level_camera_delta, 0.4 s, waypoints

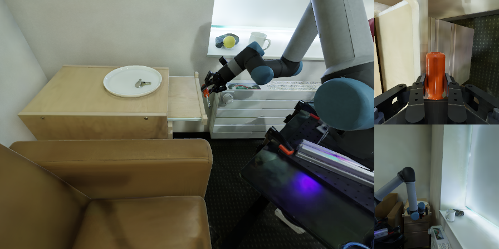R 123 520 769, -67 74 -4, 74 67 4, 28. Camera 516, 4 71 71, 100 -5 0

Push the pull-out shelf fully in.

R470502498500501509472
